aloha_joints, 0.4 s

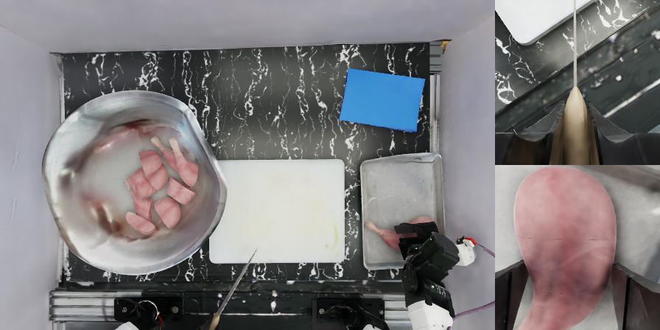R joints -27 79 32 -15 24 37, 223 -475 21, 21 -57 -79, -94 -35 0, 80. L joints -111 65 42 -55 -49 -71, 27 91 105, 65 -41 -64, -54 -84 -1, 20. Camera 455 0 852, -2 1 -100, 0 -100 -1
[-1.937, 1.131, 0.734, -0.969, -0.857, -1.245, 0.23, -0.473, 1.377, 0.561, -0.260, 0.419, 0.652, 0.91]

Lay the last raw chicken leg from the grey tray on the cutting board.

[-1.937, 1.131, 0.734, -0.969, -0.857, -1.245, 0.00, -0.473, 1.266, 0.743, -0.589, 0.403, 0.656, 0.45]
